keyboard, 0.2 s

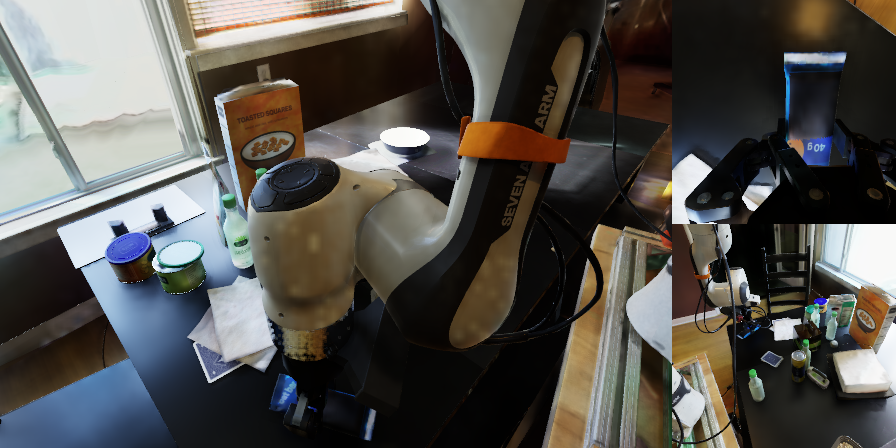R -36 475 238, 0 100 0, -30 0 -95, 47. Camera 517, -2 59 80, 100 4 0

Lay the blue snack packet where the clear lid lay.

-
